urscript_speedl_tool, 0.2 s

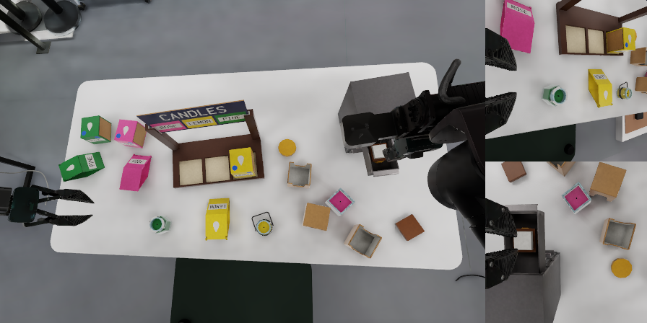R 213 633 184, -1 99 10, -10 -10 99, 15. L -516 704 65, 64 77 0, 0 0 -100, 30. Camera 861, -15 96 24, 99 15 0

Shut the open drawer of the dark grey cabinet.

speedl(in_tool([-0.018, -0.188, 0.025, -1.09, -0.01, -0.04]), a=5) # right
rq_move(223) # right
speedl(in_tool([0.000, 0.000, 0.000, 0.00, 0.00, 0.00]), a=5) # left
rq_move(174) # left
